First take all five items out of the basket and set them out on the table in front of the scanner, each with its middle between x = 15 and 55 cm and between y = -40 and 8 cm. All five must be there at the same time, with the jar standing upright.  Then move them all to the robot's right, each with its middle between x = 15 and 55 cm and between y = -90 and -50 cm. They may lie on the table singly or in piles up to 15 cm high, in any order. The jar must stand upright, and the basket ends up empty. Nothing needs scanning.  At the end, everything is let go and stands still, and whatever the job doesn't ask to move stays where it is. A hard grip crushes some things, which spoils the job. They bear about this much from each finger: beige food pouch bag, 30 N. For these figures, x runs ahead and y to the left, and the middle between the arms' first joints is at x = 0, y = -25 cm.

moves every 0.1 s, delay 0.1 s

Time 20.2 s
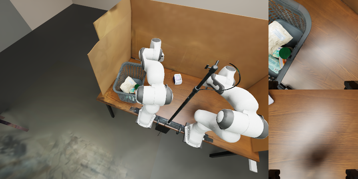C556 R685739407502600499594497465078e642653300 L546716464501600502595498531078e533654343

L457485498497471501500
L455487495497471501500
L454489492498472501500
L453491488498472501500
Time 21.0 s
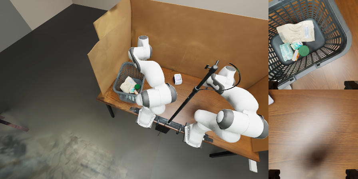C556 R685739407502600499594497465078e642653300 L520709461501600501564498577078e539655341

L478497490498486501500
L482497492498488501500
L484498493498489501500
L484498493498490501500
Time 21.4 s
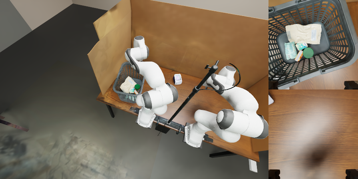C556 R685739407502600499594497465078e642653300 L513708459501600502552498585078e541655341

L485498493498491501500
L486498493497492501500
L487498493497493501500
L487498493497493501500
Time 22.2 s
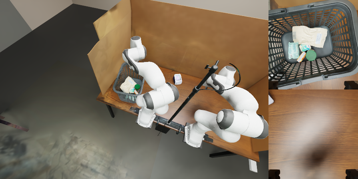C556 R685739407502600499594497465078e642653300 L507707457501600502541498591078e543655341

L496500497498498501500
L496500497497498501500
L496500497497498501500
L497500498498498501500
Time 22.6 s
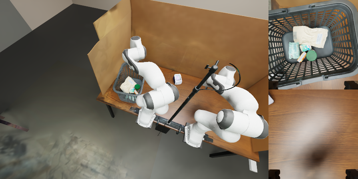C556 R685739407502600499594497465078e642653300 L506707456501600501540498591078e543655341

L498500499
hold
hold
hold
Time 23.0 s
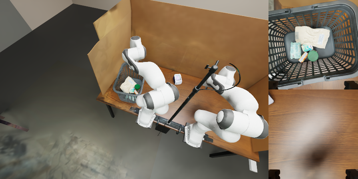C556 R685739407502600499594497465078e642653300 L506707455500600500539499592078e543655341

hold
L500515501498494496500
L500529501497488491500
L500542500497483487500
L501550501497480483500
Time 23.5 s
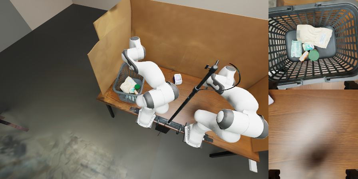C556 R685739407502600499594497465078e642653300 L505711455503600497533501595078e543654343

L502553502499479483500
L502553503499478483500
L503552503500478483500
L504552503500478483500
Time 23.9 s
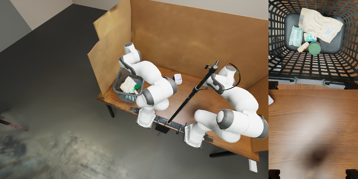C556 R685739407502600499594497465078e642653300 L505725455520598495513503599078e541652349

L504552503501483487500
L503553503501488491500
L503550503502491495500
L504551503502494497500
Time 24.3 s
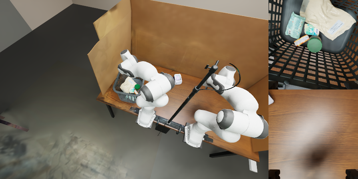C556 R685739407502600499594497465078e642653300 L504739455532595496497505600078e538649355

L504551503503496498500
L504553502503498498500
L504541502504500498500
L504541502504501498500
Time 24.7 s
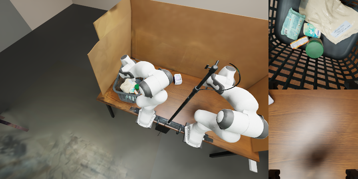C556 R685739407502600499594497465078e642653300 L504753455533594497492506600078e536648362

L504543503505501498500
L504547503505501499500
L504541502504501499500
L504537502503501499500
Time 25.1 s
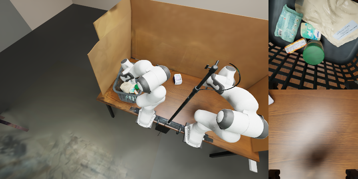C556 R685739407502600499594497465078e642653300 L504764455534594497492505600078e534647370

L503532502504501499500
L503529502504501500500
L503526501504501500500
L503522501504501500500
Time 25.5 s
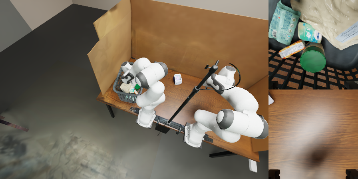C556 R685739407502600499594497465078e642653300 L505773455535594497492506600078e531647378

L502519501504501500500
L502517501504501500500
L502515500504501500500
L502515500504501501500
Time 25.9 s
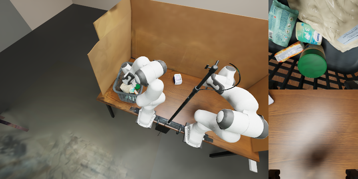C556 R685739407502600499594497465078e642653300 L505777455535594497493506600078e530647383

L502514500504501501500
L502512500503501501500
L502509500503501500500
L502506500504501500500
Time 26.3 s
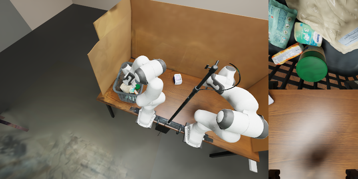C556 R685739407502600499594497465078e642653300 L505780455535594497493506600078e530647386

L501504501504501501500
L501504501504501501500
L501504501504500501500
L502504499503500500500
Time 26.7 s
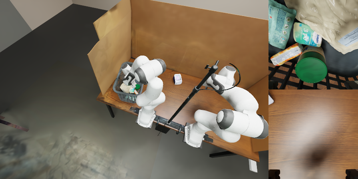C556 R685739407502600499594497465078e642653300 L505781456535594498493505600078e530648386

L502503498
L501501498
hold
hold
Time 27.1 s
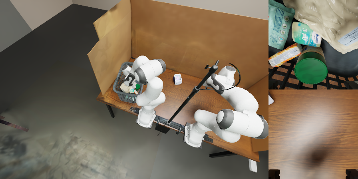C556 R685739407502600499594497465078e642653300 L505782455535594500493503600078e530648386

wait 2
L504508500
L507515500
L508521499
L507521498
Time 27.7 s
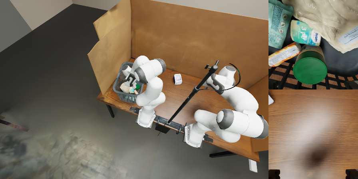C556 R685739407502600499594497465078e642653300 L506783455535594501493501600078e530648388

L505519499
L504517500
L503514501
L504513502
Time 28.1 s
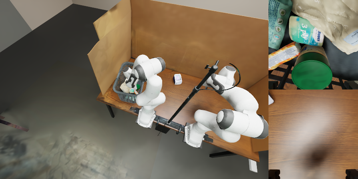C556 R685739407502600499594497465078e642653300 L508788455535594501492502600078e529649392

L504511502
L504511502
L504512502
L503509502
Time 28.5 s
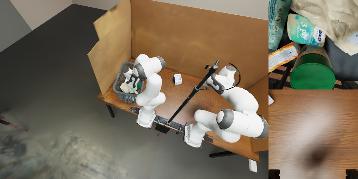C556 R685739407502600499594497465078e642653300 L509791454535594501492502600078e529649396

L502507503
L501504503
L501503504
L501502504
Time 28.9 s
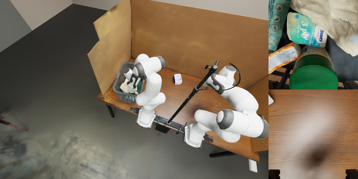C556 R685739407502600499594497465078e642653300 L509792454535594501493502600078e529650397

L501502504
L500502504
L499502503
L499501502
L498501501
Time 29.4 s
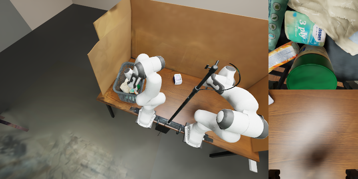C556 R685739407502600499594497465078e642653300 L510793455535594500493502600078e530650398

hold
hold
hold
hold
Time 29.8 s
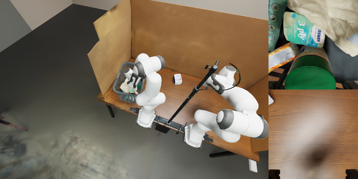C556 R685739407502600499594497465078e642653300 L510793455535594500493503600078e530650399

hold
hold
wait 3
L502503500
L504507501
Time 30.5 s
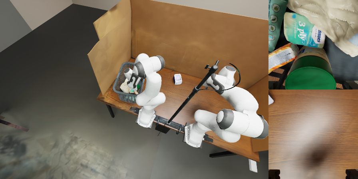C556 R685739407502600499594497465078e642653300 L509793455535594500493503600078e529650399

L505511500
L505514500
L503515500
L501512500
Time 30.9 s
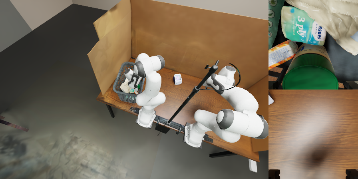C556 R685739407502600499594497465078e642653300 L511795455536593501493502600078e530651401

L501511501
L501511502
L501511502
L501510502
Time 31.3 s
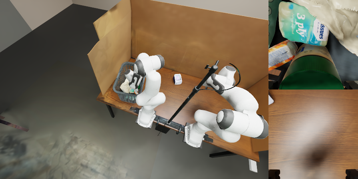C556 R685739407502600499594497465078e642653300 L512798455536593500493502600078e530652404

L500508502
L500506502
L499505502500501502494
L499504502500501502494
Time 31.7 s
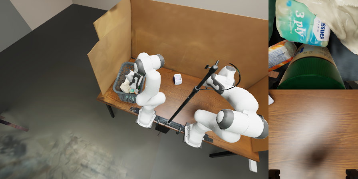C556 R685739407502600499594497465078e642653300 L513799455536593500493503600076e530653406

L499503502500500502489
L499503502500500502489
L500502501500500501489
L500502501500500501494
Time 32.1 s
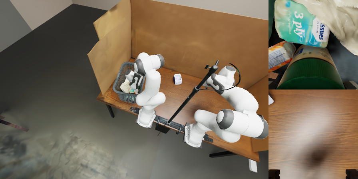C556 R685739407502600499594497465078e642653300 L512800455536593500493502600068e530653407

L500502501500500501494
L500502501500501501494
L500502500499501501504
L500502500
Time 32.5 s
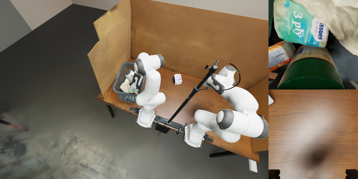C556 R685739407502600499594497465078e642653300 L512800455535594501493502600068e530653407

L499502500
L499502500
L499502500
L499502500
L499502500
L499502499
L499502499
L499502499
L499502499
L499502499
L499496499
L499490499
L499470499
L499451499
L501430499501497499500
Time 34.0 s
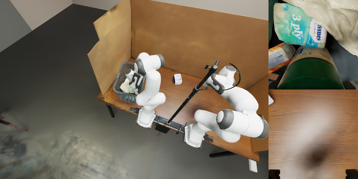C556 R685739407502600499594497465078e642653300 L511798456533594498496504600068e530652405

L505415497502497497500
L507431492503496497500
L507428487502496497500
L506425483501497497500
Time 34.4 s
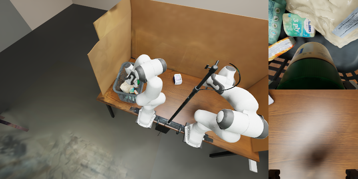C556 R685739407502600499594497465078e642653300 L511781459533594499496503600068e531648386

L505417483500497498500
L504410485500497499500
L503431486
L502431486
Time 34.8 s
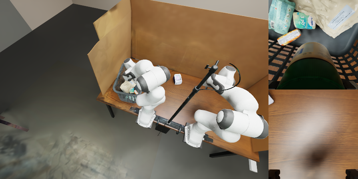C556 R685739407502600499594497465078e642653300 L512760459535594500496502600068e534647367

L501430485
L508423488498498501500
L514417491498498502500
L526432492498500502500
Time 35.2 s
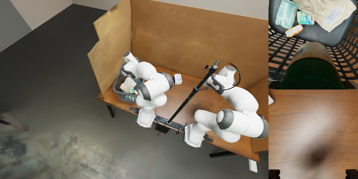C556 R685739407502600499594497465078e642653300 L514741459537593501496501600068e537650355

L534450493498503503500
L540466494498505502500
L532479493497503501500
L535486495497503500500
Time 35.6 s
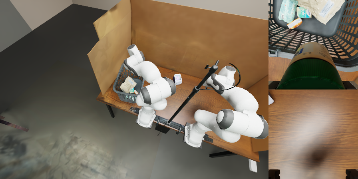C556 R685739407502600499594497465078e642653300 L523727461534594499501500600068e539651349

L537491496497503499500
L543493497498504499500
L535494496498502500500
L536496497498502500500
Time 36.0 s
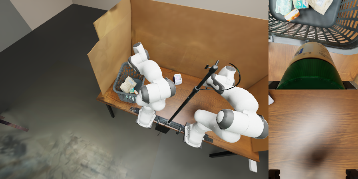C556 R685739407502600499594497465078e642653300 L535725463534594496508501600068e538651349

L537498499498502500500
L541500501498503500500
L533500501
L534502500499502501500
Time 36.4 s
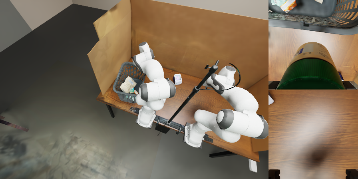C556 R685739407502600499594497465078e642653300 L548726464535594493515502599068e538651350

L535504499500503501500
L540505498500504501500
L532504496
L532507493499502501500
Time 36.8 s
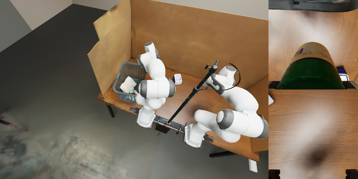C556 R685739407502600499594497465078e642653300 L560728465534594491522502598068e538650353

L532510490499502501500
L536513488500503500500
L529511488
L528514485500502501500
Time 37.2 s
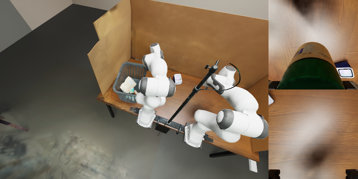C556 R685739407502600499594497465078e642653300 L571731464533594488528502596068e538649355

L527516482500502501500
L530519479500503501500
L524516481
L523518479500502501500
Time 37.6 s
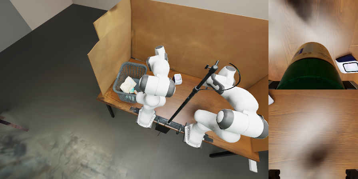C556 R685739407502600499594497465078e642653300 L582736460532594486534502594068e538649357

L523519478500502501500
L525522475500503501500
L519519478
L519520477501502501500
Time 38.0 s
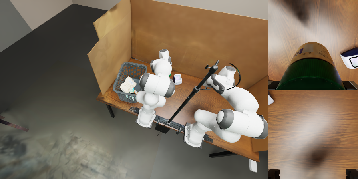C556 R685739407502600499594497465078e642653300 L591743454531593483540503592068e538649358

L520521477501502501500
L523523475501503501500
L518519479
L518520479500503501500
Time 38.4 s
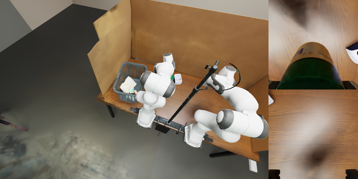C556 R685739407502600499594497465078e642653300 L600749448530594482545503589068e539648360

L519521479500503500500
L523524477501504500500
L518520480501503500500
L518521480501504501500
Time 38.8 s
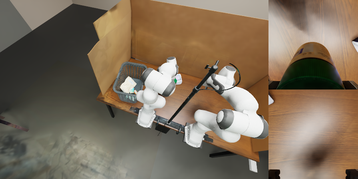C556 R685739407502600499594497465078e642653300 L608756442529594480550503587068e540648364

L519521480501505501500
L523523479501505500500
L518519483501504500500
L519521482501504500500
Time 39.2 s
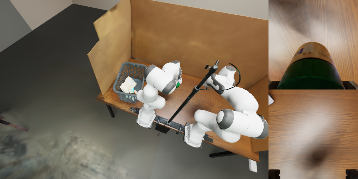C556 R685739407502600499594497465078e642653300 L616762435528594479555503584068e543647368

L520522483501505500500
L525523481501506500500
L521518485500505500500
L523519486500505499500
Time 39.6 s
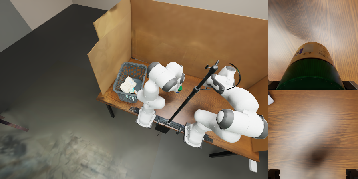C556 R685739407502600499594497465078e642653300 L623770428526594477560503580068e547647374

L526520486500505499500
L529522484500505499500
L524518487500504499500
L526519486500504499500
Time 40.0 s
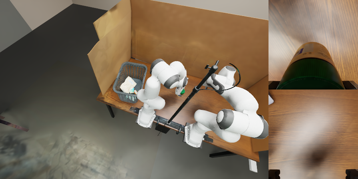C556 R685739407502600499594497465078e642653300 L631776422524594476565503576068e553648381

L527520486500505499500
L530523484500505499500
L525519488500504500500
L523524490500504500500
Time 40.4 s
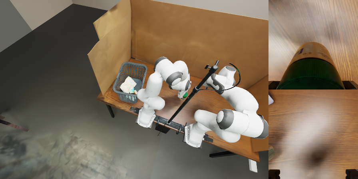C556 R685739407502600499594497465078e642653300 L639783416524594474569503572068e560651389

L521529493501504500500
L521533493501504501500
L517528495
L512528499
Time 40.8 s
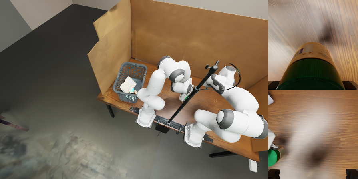C556 R685739407502600499594497465078e642653300 L645791411522594472573503568068e568655398

L507525504
L503522508
L502519509
L501515509
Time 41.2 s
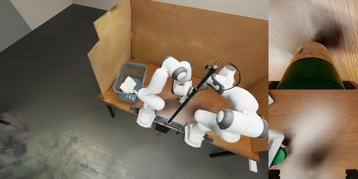C556 R685739407502600499594497465078e642653300 L647800409521593472573504568068e574660405

L501511509
L501508508
L501506509
L501505509
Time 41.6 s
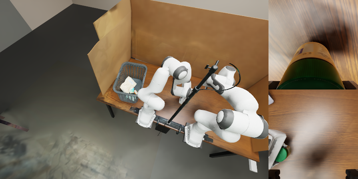C556 R685739407502600499594497465078e642653300 L647805409521593471572505569068e577664408

L501505509
L501504509
L500501509502501499514
L500500509502501499511
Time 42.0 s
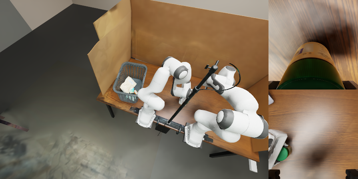C556 R685739407502600499594497465078e642653300 L647807409521593471572505569068e579666410

L500499508502501499510
L499499508
L499497508
L499497508
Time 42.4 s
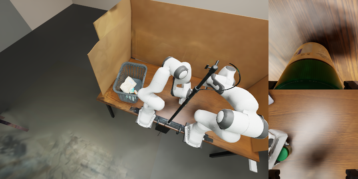C556 R685739407502600499594497465078e642653300 L648807410522593472572504569077e579666410

L499497507
L498497506
L498497505
L498497503
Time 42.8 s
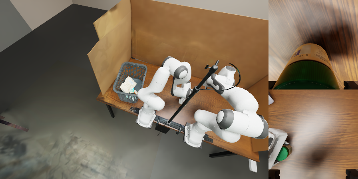C556 R685739407502600499594497465078e642653300 L648807411522594473573503569077e579666411

L499498501
L499498500
L499498499
L499498499
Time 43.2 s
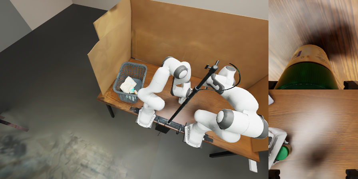C556 R685739407502600499594497465078e642653300 L648807412522594473573503569077e579666411

L499498499
L499498499
L499498499
L498499499
L498500498
L498500498
L498500498
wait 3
